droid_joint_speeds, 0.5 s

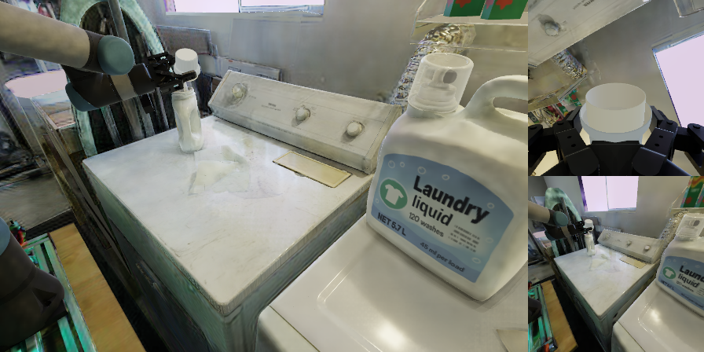R joints -164 -91 114 -34 -235 21, 552 149 271, 93 -33 15, 23 87 44, 70. Camera 153 -600 421, 56 63 -54, 73 -68 -4

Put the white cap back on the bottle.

[0.17, 0.18, -0.10, -0.12, 0.08, -0.50, 0.65]
